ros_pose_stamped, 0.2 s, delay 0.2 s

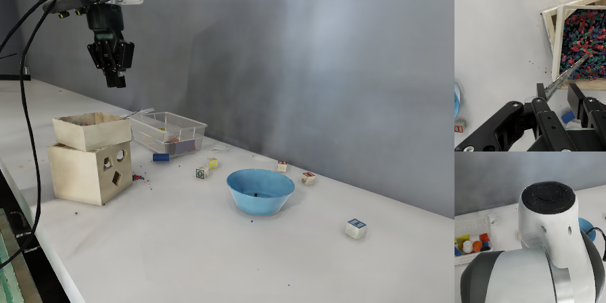R 347 -70 298, 8 -4 -100, -26 96 -6, 30. Camera 66 -736 362, 67 67 -32, 71 -70 5
pose: {position: {x: 0.3467, y: -0.0699, z: 0.2983}, orientation: {x: -0.130, y: 0.991, z: -0.024, w: 0.036}}
gripper: {position: 0.0304}

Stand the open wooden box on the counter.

pose: {position: {x: 0.3202, y: -0.0136, z: 0.2864}, orientation: {x: -0.121, y: 0.992, z: -0.011, w: 0.024}}
gripper: {position: 0.0305}
